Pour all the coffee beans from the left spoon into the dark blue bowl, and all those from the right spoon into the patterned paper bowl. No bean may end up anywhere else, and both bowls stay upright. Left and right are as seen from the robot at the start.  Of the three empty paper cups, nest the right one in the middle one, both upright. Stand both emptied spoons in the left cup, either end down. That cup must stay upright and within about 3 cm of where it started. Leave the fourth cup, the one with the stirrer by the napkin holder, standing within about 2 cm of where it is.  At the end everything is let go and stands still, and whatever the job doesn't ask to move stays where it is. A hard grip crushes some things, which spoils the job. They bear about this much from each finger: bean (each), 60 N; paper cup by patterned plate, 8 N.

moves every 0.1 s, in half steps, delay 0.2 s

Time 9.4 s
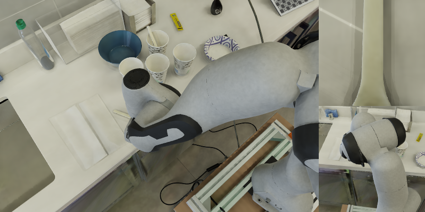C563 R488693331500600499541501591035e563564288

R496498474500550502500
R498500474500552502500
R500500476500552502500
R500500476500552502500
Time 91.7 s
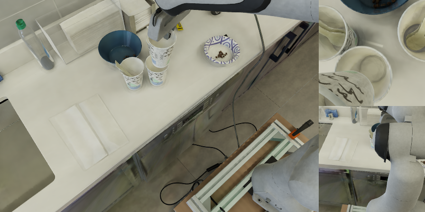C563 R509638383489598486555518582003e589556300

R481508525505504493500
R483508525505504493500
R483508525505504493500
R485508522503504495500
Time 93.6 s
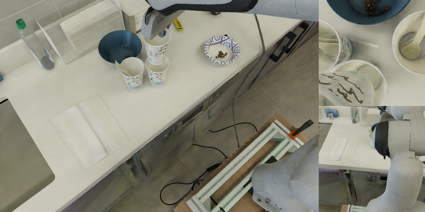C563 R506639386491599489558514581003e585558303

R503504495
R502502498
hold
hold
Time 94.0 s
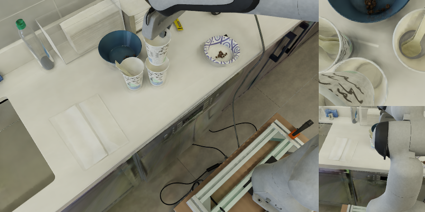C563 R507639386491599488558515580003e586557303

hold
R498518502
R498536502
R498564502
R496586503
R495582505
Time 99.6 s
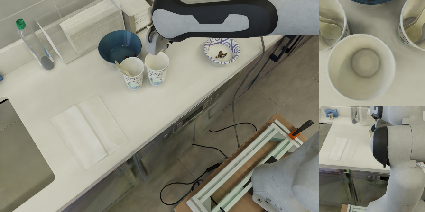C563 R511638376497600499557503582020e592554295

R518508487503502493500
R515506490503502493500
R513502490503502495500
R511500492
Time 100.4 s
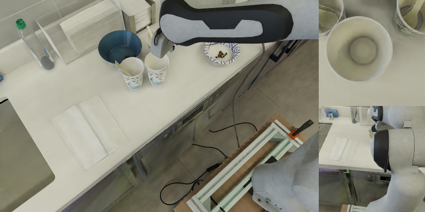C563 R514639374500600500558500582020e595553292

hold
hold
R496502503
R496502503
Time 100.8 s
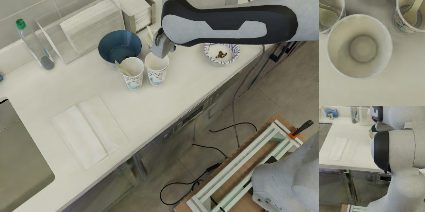C563 R515639373500600500558500582021e596553291

R496502503
R496502503
R496502503
R496502503
R496502503
R496502503
R496502503
R498502502
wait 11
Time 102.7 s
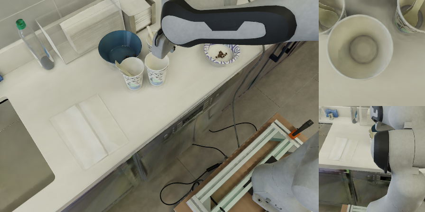C563 R515639373500600500558500582020e596553291

hold
hold
hold
hold
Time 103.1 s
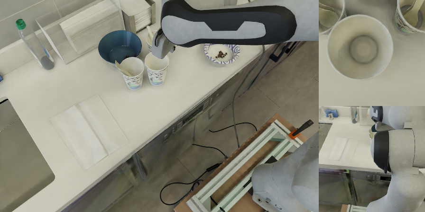C563 R515639373500600500558500582021e596553291

done
